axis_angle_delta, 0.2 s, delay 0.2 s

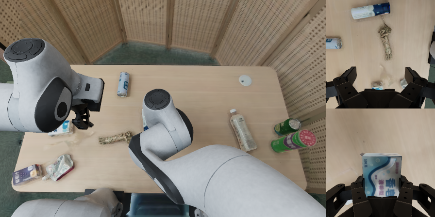R 307 14 156, -4 0 -100, -95 30 3, 51. L 328 249 317, -1 -1 -100, -100 -3 1, 85. Camera 127 -13 906, 36 2 -93, 6 -100 0

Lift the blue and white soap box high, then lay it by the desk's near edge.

right position: -7.6 1.1 0.0; rotation: 0.01 -0.28 0.96 7.0; gripper: 1.1
